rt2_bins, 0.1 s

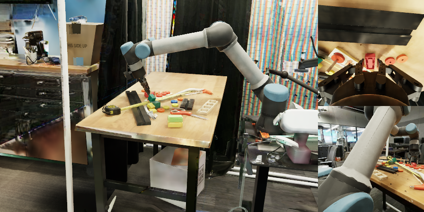R 689 -38 31, -35 -21 -91, 52 -85 0, 42. Camera 189 1500 497, 26 -91 -32, -96 -27 1

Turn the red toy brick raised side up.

0 128 128 128 128 128 128 248
